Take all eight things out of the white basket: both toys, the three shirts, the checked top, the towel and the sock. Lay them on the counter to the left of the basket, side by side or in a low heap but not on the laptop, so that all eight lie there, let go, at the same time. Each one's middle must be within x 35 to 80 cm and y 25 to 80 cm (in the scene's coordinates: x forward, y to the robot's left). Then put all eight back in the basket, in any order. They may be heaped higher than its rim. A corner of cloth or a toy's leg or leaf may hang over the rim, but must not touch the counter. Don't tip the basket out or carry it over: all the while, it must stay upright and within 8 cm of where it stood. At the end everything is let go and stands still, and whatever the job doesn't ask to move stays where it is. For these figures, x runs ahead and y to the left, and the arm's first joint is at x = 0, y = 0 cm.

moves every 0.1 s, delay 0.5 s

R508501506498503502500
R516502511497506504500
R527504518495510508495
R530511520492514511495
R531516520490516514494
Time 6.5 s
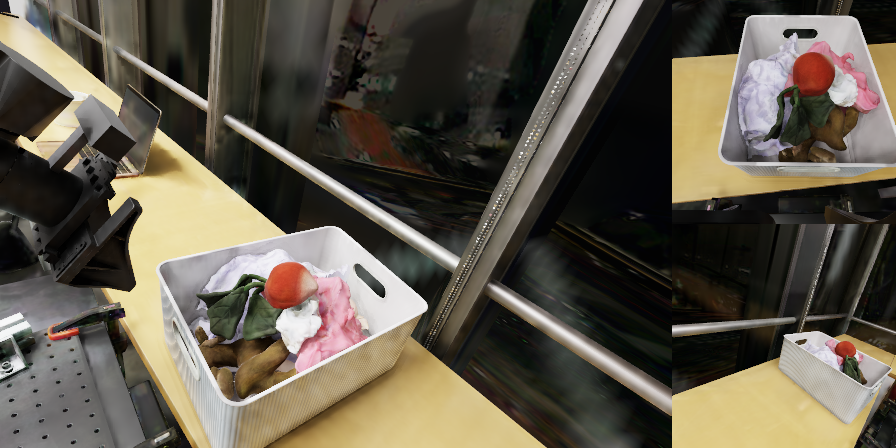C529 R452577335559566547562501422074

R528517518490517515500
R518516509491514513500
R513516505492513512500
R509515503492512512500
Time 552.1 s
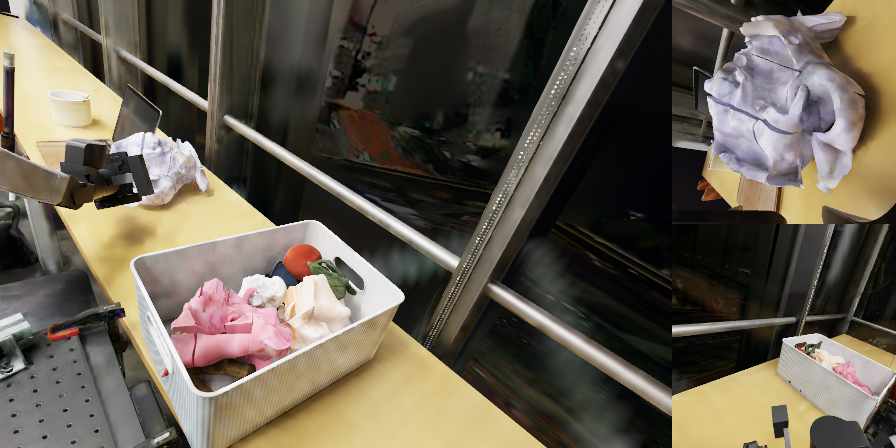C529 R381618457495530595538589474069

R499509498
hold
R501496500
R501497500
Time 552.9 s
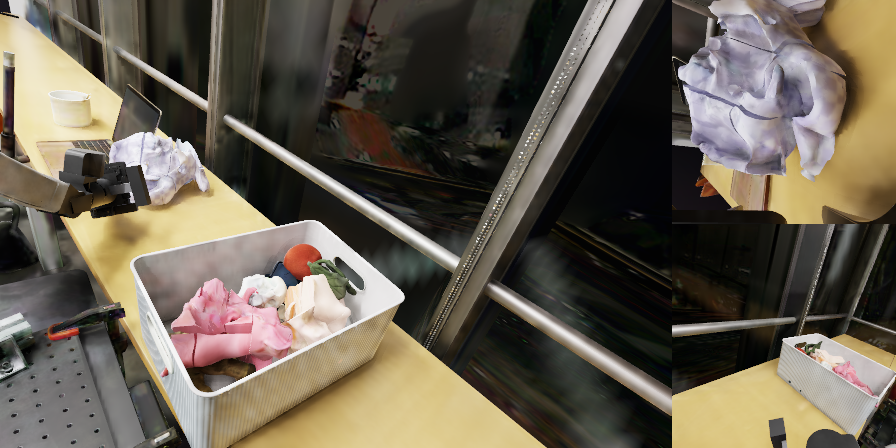C529 R379624455493533594536589471069

R501497500
R501497500
R501496501
R501496501
R501495501
R501495501
R501495501
R500494507503501502500
R498493513505502504500
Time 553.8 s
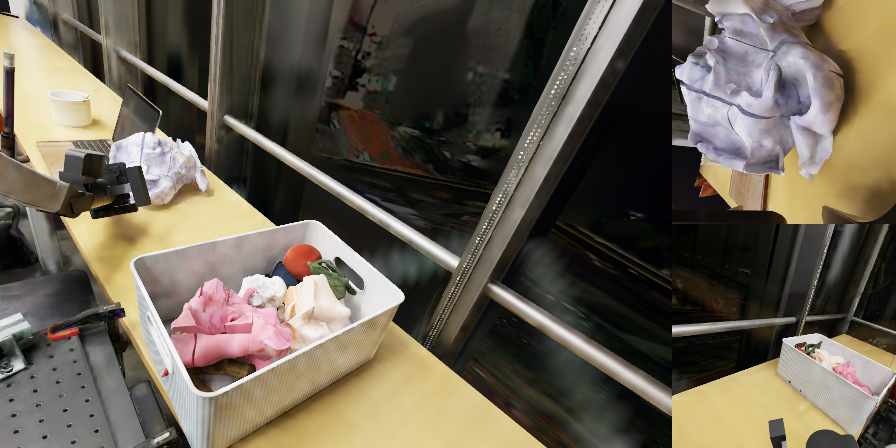C529 R379625455493534594536589470069

R497492520507504505500
R496496523508504506500
R495507516505503505500
R495514513503503505500
R496514512503504505500
R497508515504504504500
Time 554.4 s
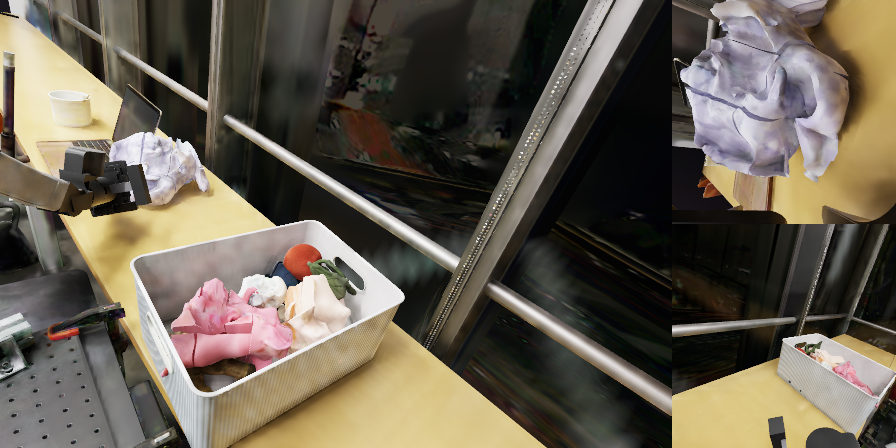C529 R379620457493530595533590473069

R497505512504504503500
R498503512505504503500
R498504512505504503500
R498505513505504503500
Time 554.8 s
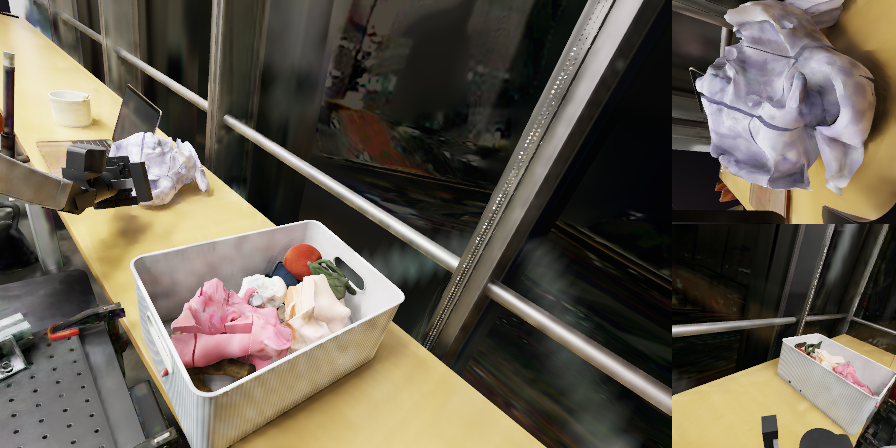C529 R377621462493527596528593476069

R499506512505504503500
R499506509504503502500
R500505507504503501500
R500504505503503501500
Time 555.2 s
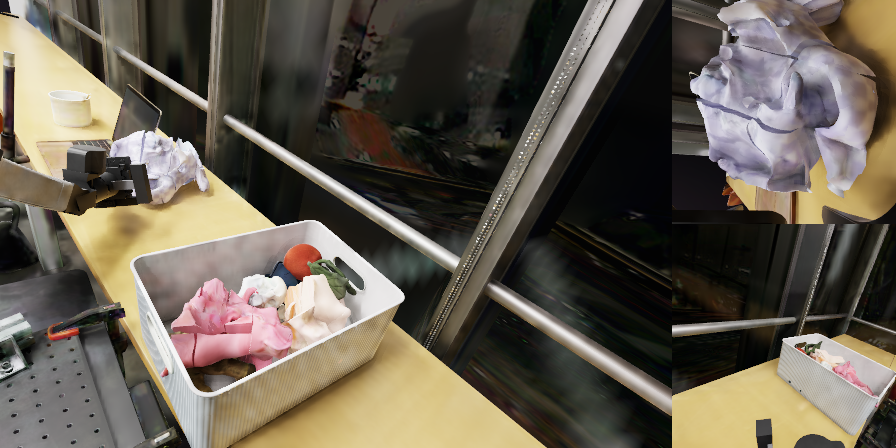C529 R376620464494524597525594478069

R500503505503503500500
R500504505503502500500
R500504505503502500500
R500504503
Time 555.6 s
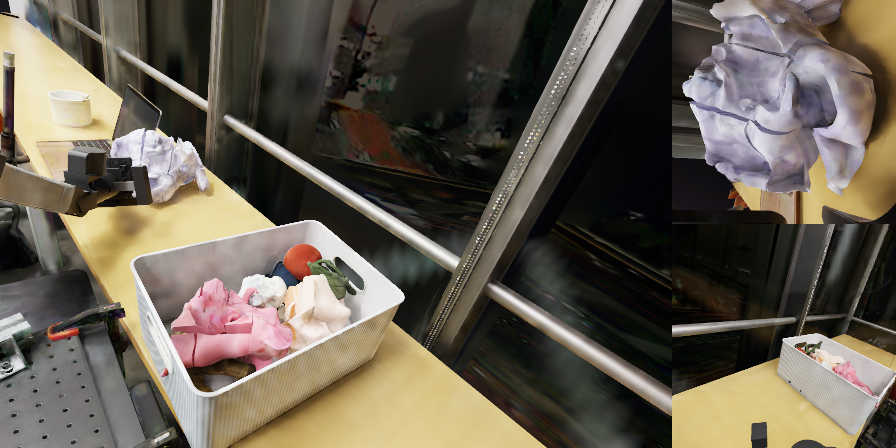C529 R376621466495522597522595479069

R500504502
hold
hold
hold
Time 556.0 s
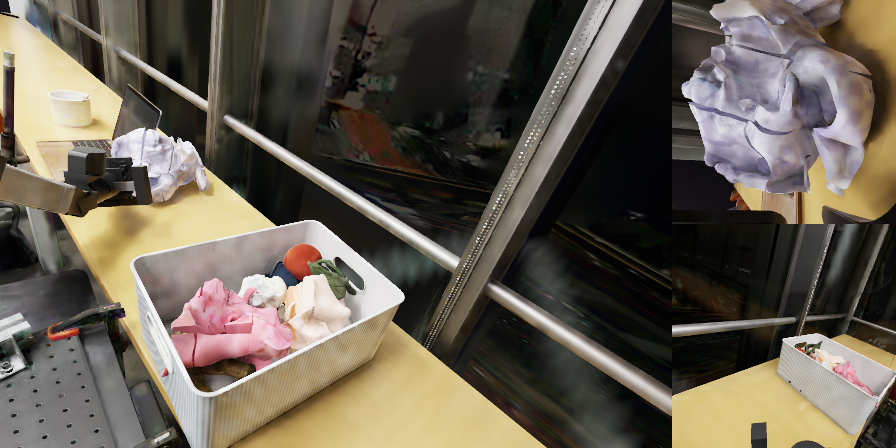C529 R376620467495521598522596480069

hold
hold
R500502495
R500502491
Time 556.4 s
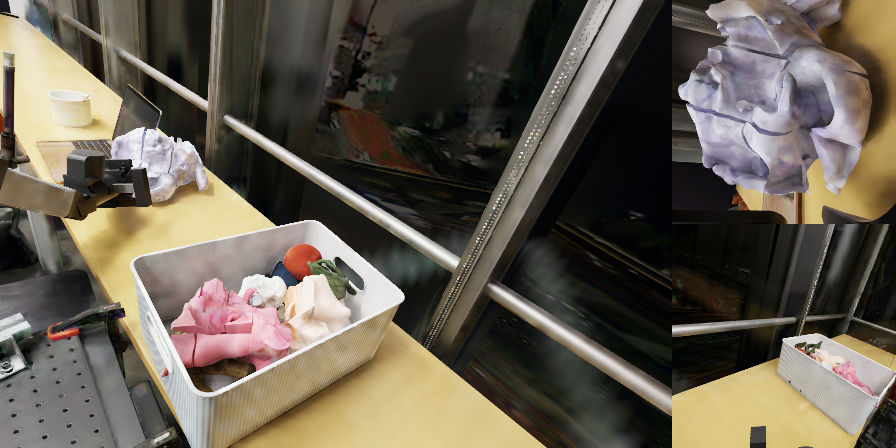C529 R376621468497519598521596482069

R500503488
R500501490
R501491491
R501480492
R501480490
R501480489502500500505
R501480492
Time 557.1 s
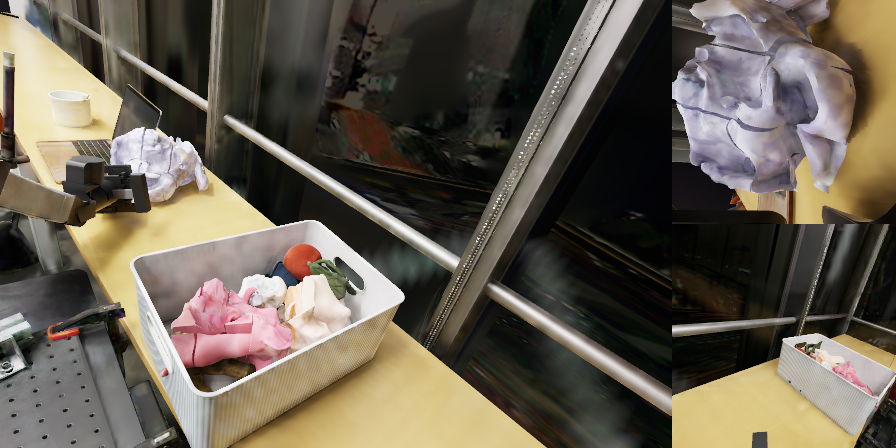C529 R376627465497522597521595479069

R501480494
R501483496
R501483496
R501483496
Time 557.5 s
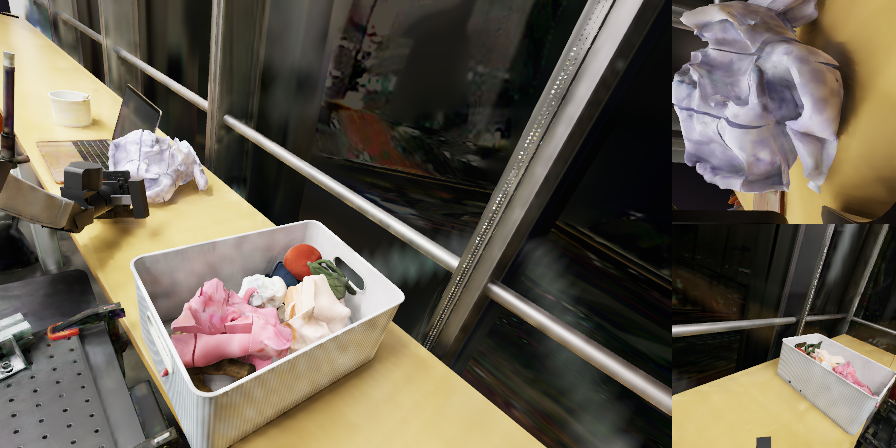C529 R376627463497520598521596481069

R501483496
R501483497
R501484499
R501490500
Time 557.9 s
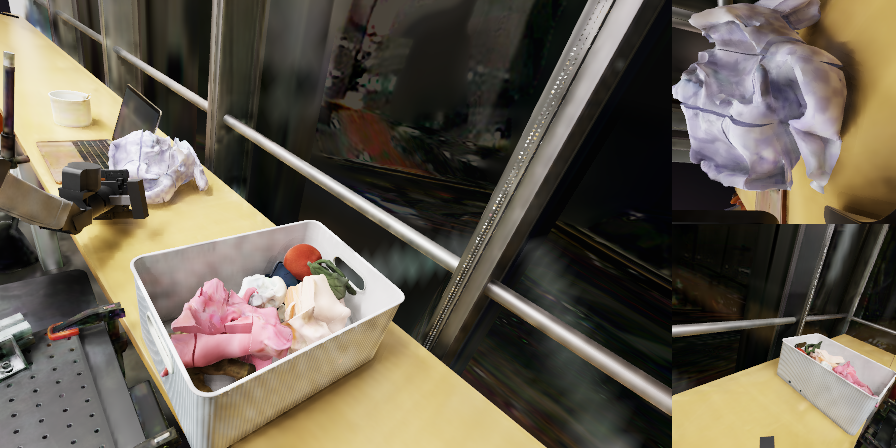C529 R376627463497520598521596481072

R501498500
R500505499
R500508499
R500507499
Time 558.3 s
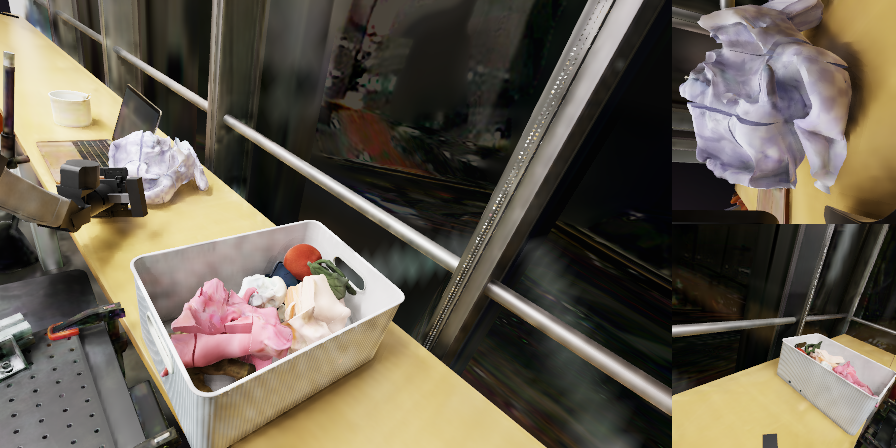C529 R376623462497519598521596482072

R500505499
R500505499
R500505499
R499504500
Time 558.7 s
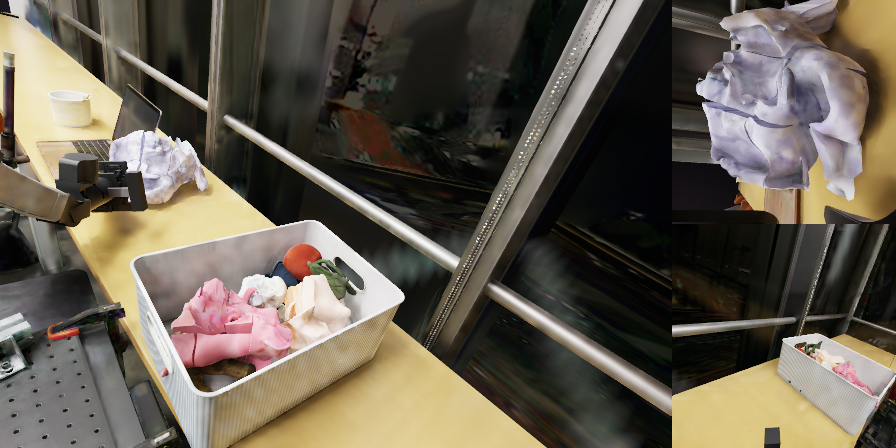C529 R376621462497518598521596483072

R499504500
R499503500
R501505497497499500500
R501506494495499500500
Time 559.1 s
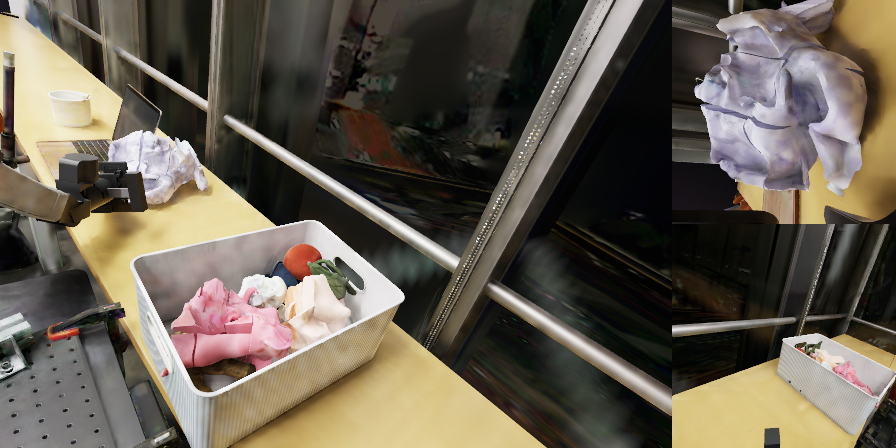C529 R376622462497519598521596482072

R502507494494498501500
R503504495493497501500
R506496499495496502500
R509492502496496503500
R510487505498496503500
R511486507499495503500
R507489506500496503500
R506495505498496503500
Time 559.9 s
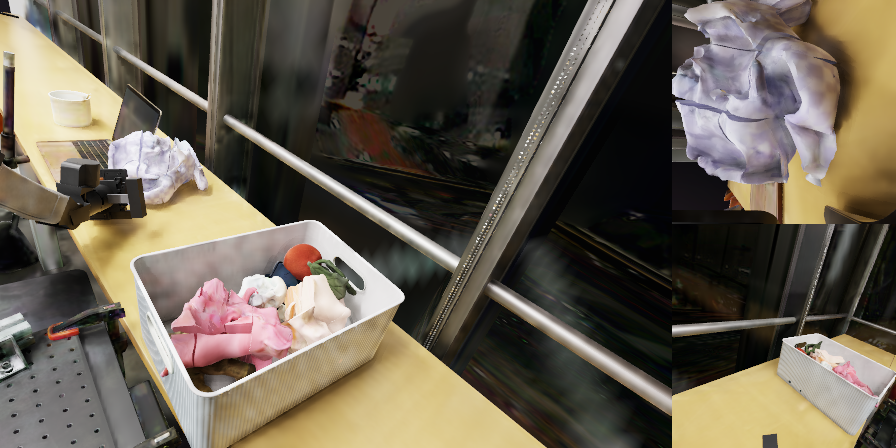C529 R376628460495528596521594473072

R505503504496496503500
R503505504496496503500
R503508503498497502500
R503514501498498501500
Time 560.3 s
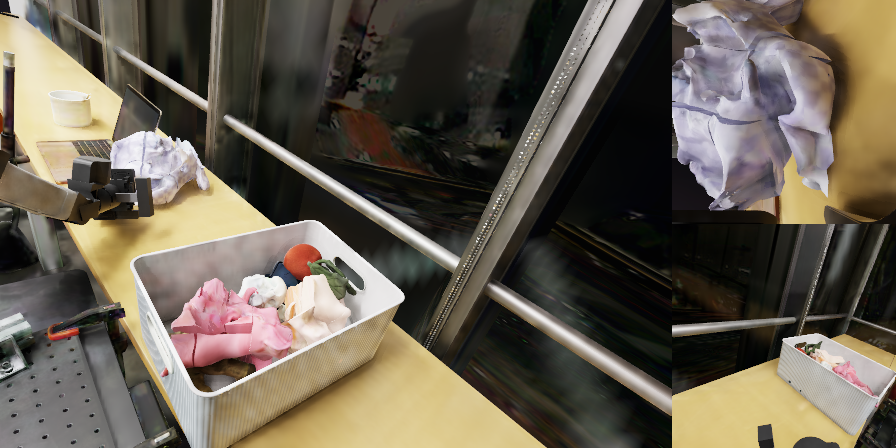C529 R379626460491530595519594472072

R502518500497499501500
R502517501
R502516501
R502514501
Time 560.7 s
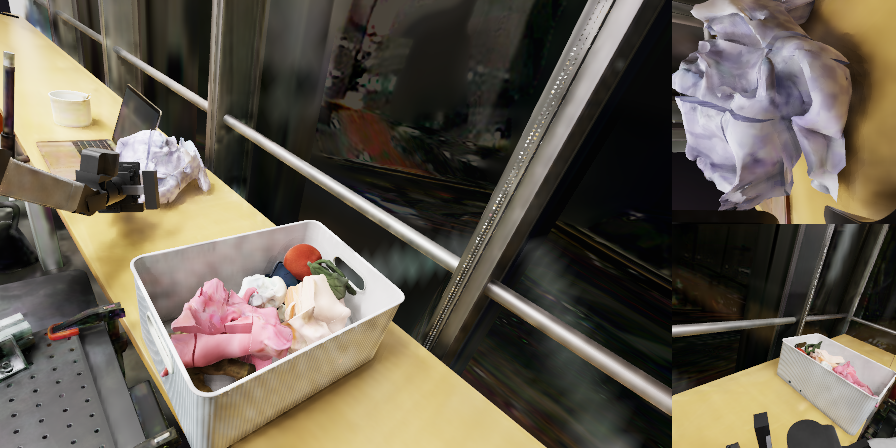C529 R380621462487530594519594472072

R503508500
R502500501
R501493502
R500492502
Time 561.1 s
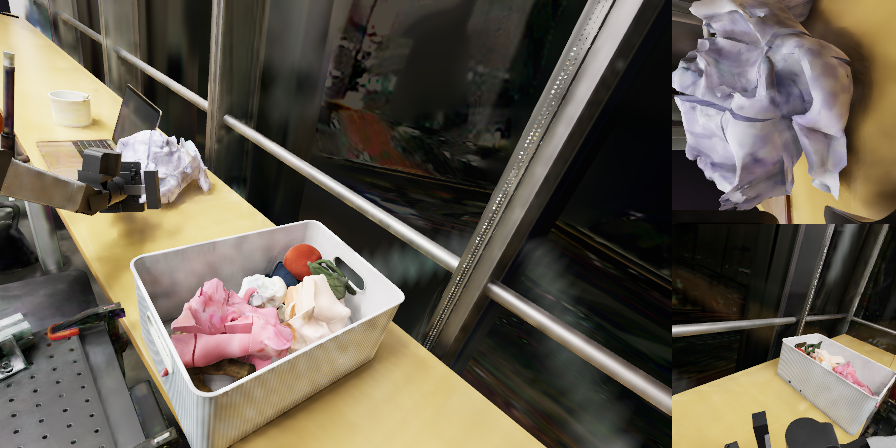C529 R380623462486532594518594471072

R499495501
R499496501
R499496501
R499496501
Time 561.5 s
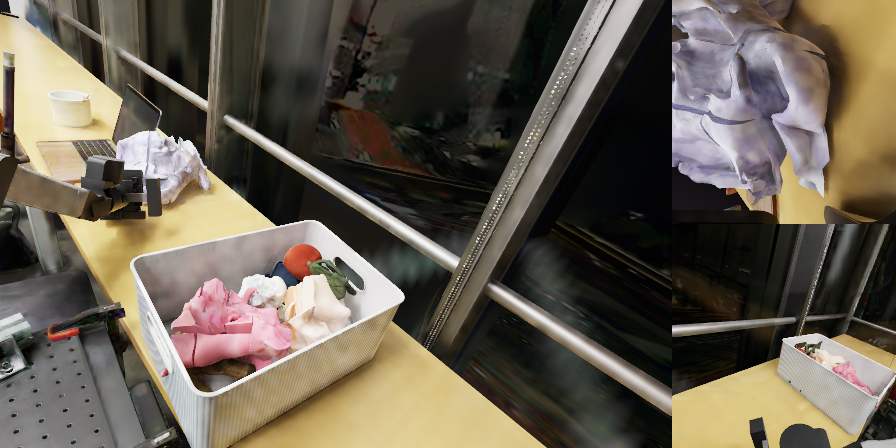C529 R380627461486534593518593468072

R499497501
R499497501
R499497501
R499497501
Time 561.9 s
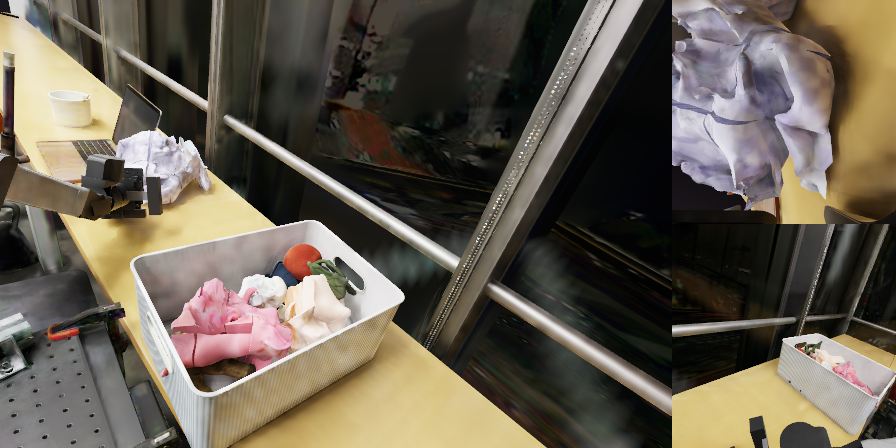C529 R380626462486534593518593469072

R500497500
R499498500
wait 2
R500499503
R500499506
R500499506
R500506507
R500516505496500501500
R500522503495500501500
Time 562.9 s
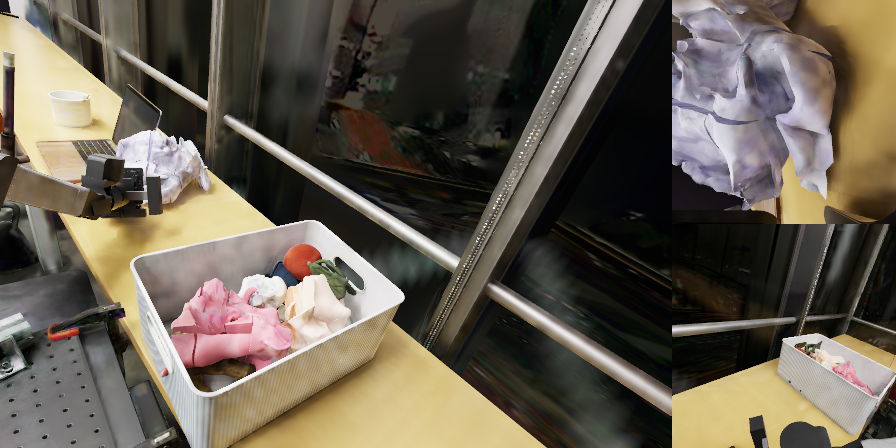C529 R380626462486533593518593469072

R499524499494500501500
R499522497494500501500
R499519497495500501500
R499517498495500501500
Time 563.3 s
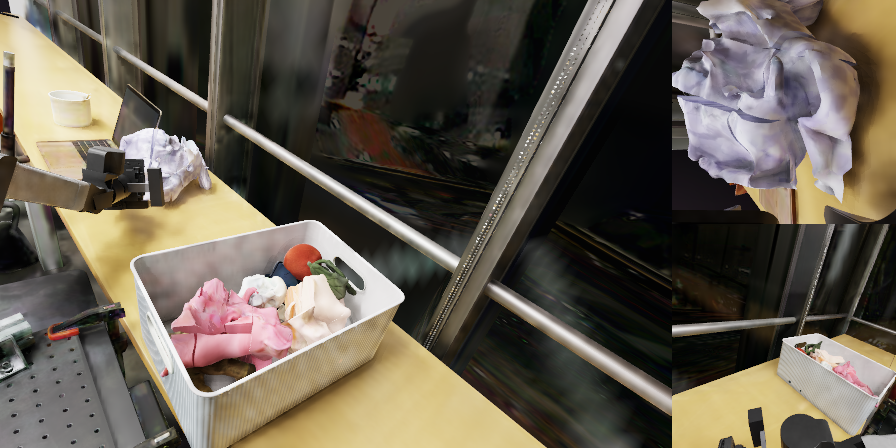C529 R381620465486528595519595475072

R499517498495500501500
R499515497496500500500
R500512497497500500500
R500507498
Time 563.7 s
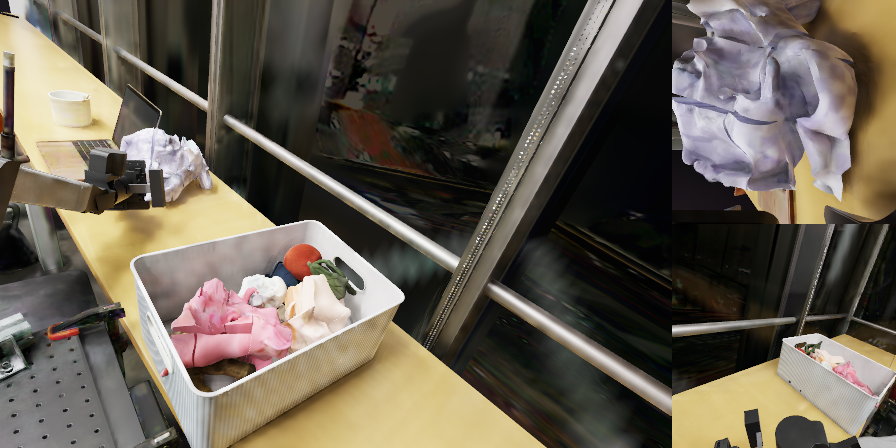C529 R381622466486529595518595474072

R500505499
R500505499
R500504499
R500503499
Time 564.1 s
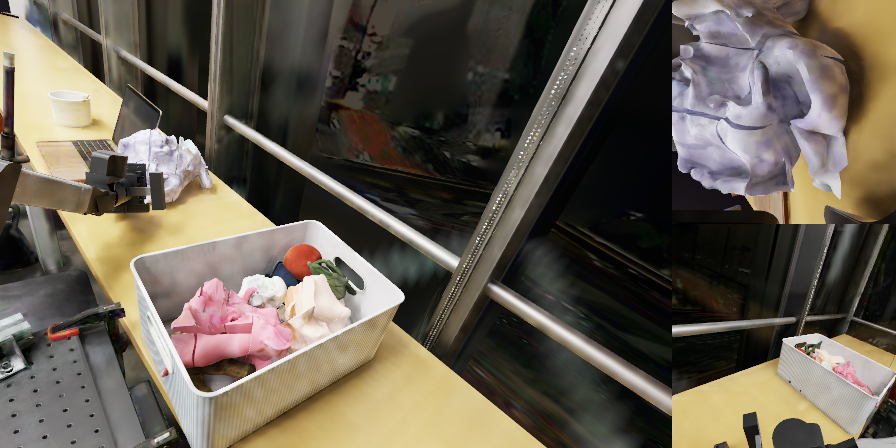C529 R381625466486531594518594471072

R500502499
R500502499
R500502499
R500502499
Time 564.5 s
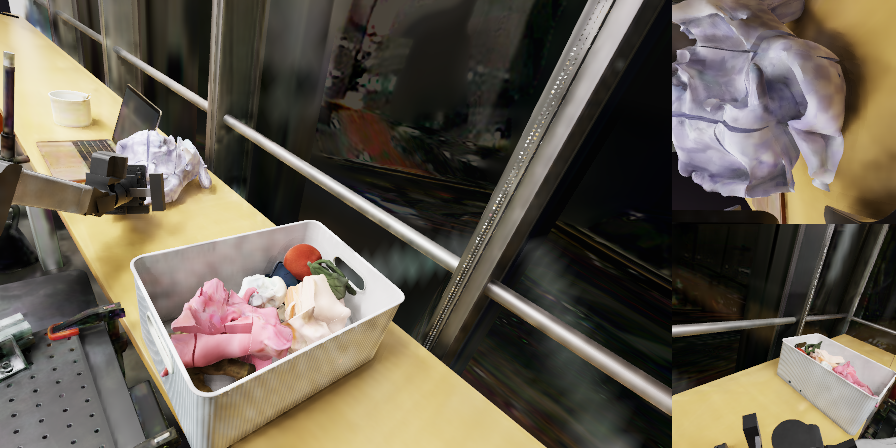C529 R381625465486532594518594471072

hold
hold
hold
hold
